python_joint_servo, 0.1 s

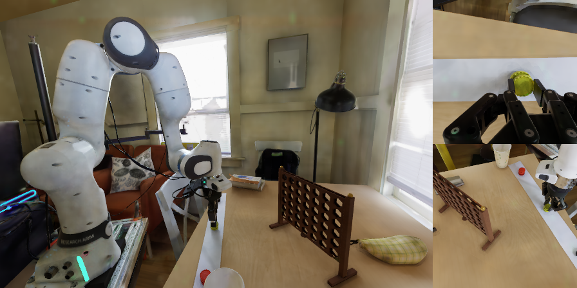R joints 6 17 10 -151 -16 168 47, 390 137 33, -1 0 -100, 26 96 0, 31. Camera 309 -522 492, 16 97 -19, 98 -17 -5
arm.servo_j([0.099, 0.301, 0.175, -2.644, -0.276, 2.937, 0.820])
arm.gripper.move(0.031)

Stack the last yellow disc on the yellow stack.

arm.servo_j([0.096, 0.294, 0.177, -2.651, -0.274, 2.937, 0.818])
arm.gripper.move(0.071)
